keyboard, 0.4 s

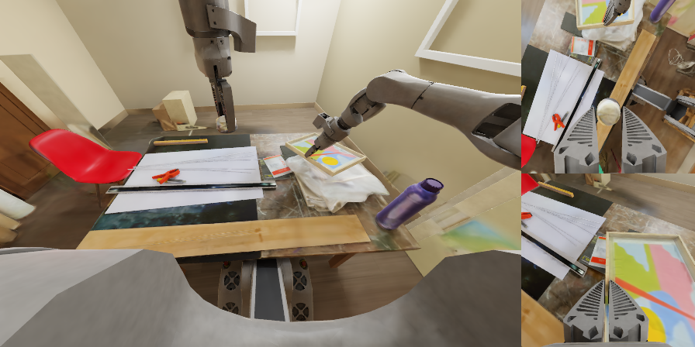R 243 480 610, -27 89 36, 82 2 57, 8. L -98 197 406, 0 100 0, 49 0 -87, 61. Base. Head 0 45. Camera 708, 0 71 70, 100 0 0

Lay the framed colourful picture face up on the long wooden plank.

R> a121 f42 s33 i4 q15 l3 x8 L> x41
